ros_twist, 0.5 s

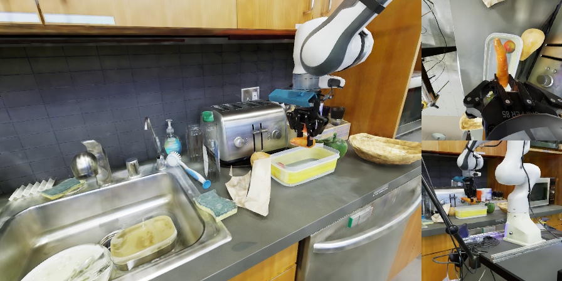R 503 5 121, 0 -7 -100, 100 3 0, 33. Camera 80 531 366, 86 -38 -35, -43 -90 -6

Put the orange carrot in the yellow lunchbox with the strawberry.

twist: {linear: {x: -0.004, y: 0.004, z: -0.085}, angular: {x: 0.00, y: 0.00, z: 0.02}}
gripper: {position: 0.000}
